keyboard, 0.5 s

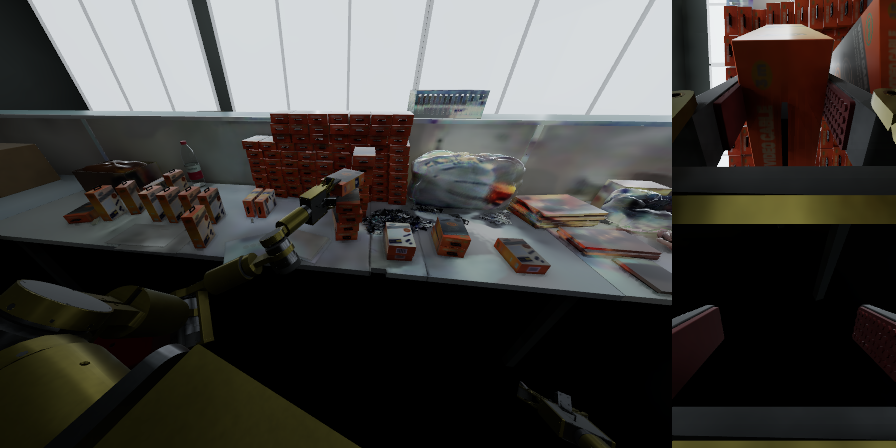R 629 810 268, 33 67 66, 90 0 -44, 83. L 2 316 729, 47 0 88, 1 100 -1, 45. Base. Head 25 33. Camera 587, 0 55 84, 100 1 0

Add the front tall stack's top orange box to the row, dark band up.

L> a9 r3 w5 e1 x5 B 0 0 0.3
